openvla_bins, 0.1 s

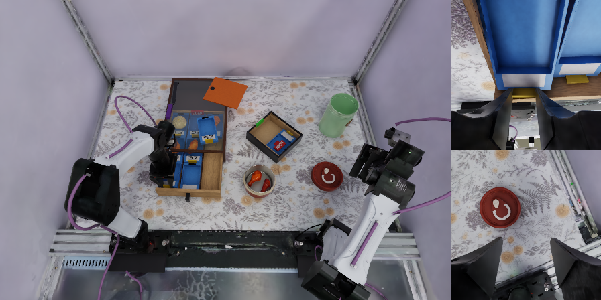R 428 67 814, 32 -20 93, 90 37 -23, 64. L -208 119 965, 7 53 84, 100 0 -9, 30. Camera 966, -2 -49 -87

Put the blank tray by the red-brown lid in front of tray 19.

128 128 128 128 128 128 188 129 126 127 128 129 128 72
